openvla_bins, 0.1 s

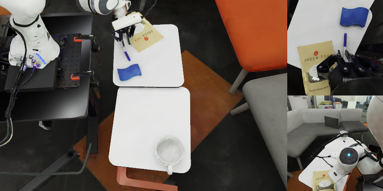R -93 -276 1318, 15 69 71, -90 39 -18, 26. Camera 1098, 0 -46 -89

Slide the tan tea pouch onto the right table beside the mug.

128 116 129 131 125 127 193
